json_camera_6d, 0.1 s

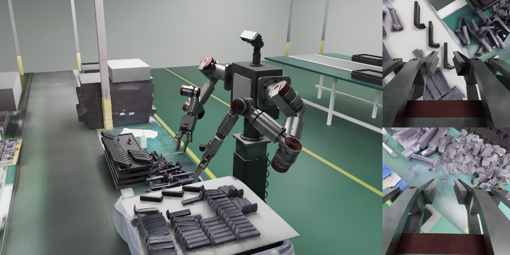R -61 124 2006, -27 95 -16, -87 -17 47, 33. L 26 195 1508, -46 80 39, 19 -34 92, 31. Camera 888, 0 -94 -34
{"right": {"position": [-0.061, 0.124, 2.006], "rotation": [-0.418, -0.267, -0.868, -0.866, -0.172, 0.470], "gripper": 0.033}, "left": {"position": [0.026, 0.195, 1.508], "rotation": [-0.867, -0.498, -0.002, 0.193, -0.339, 0.921], "gripper": 0.031}}

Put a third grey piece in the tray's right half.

{"right": {"position": [-0.063, 0.131, 2.006], "rotation": [-0.409, -0.266, -0.873, -0.872, -0.167, 0.460], "gripper": 0.035}, "left": {"position": [0.026, 0.196, 1.509], "rotation": [-0.867, -0.498, -0.002, 0.193, -0.339, 0.921], "gripper": 0.032}}
